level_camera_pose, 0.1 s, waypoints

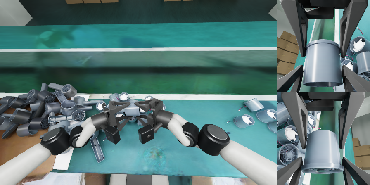R -14 399 149, -83 36 43, -6 -82 57, 60. L -52 401 149, 87 22 43, 7 82 -57, 57. Camera 581, -3 87 50, 100 3 0
R496600287417536543494418557060 L487600287587522543507582443057

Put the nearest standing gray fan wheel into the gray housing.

R498601288418537544493418556045 L487600287587523543506582443072
